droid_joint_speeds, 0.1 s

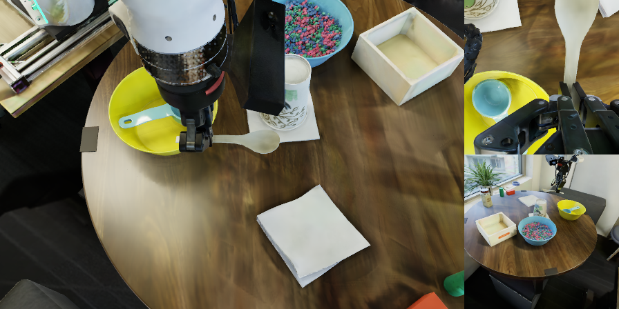R joints 1 22 -18 -86 9 109 124, 667 -149 127, 5 3 -100, 61 -79 0, 9. Camera 881 -328 615, -30 33 -89, 74 67 0

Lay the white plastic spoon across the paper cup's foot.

[0.10, -0.13, 0.04, -0.11, -0.04, 0.02, 0.12, 1.00]
